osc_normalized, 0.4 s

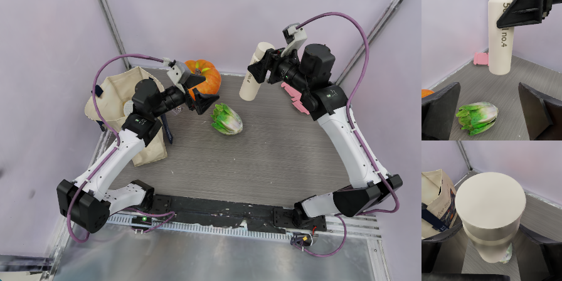R 371 -66 427, 76 63 -16, 60 -78 -18, 59. L 292 86 393, 58 -80 14, -81 -58 1, 81. Camera -196 45 929, 49 3 -87, 9 -100 2

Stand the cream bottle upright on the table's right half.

[0.076, -0.248, -0.148, -0.025, -0.002, -0.157, 0.59, 0.034, 0.124, -0.048, 0.051, 0.112, 0.137, -0.87]
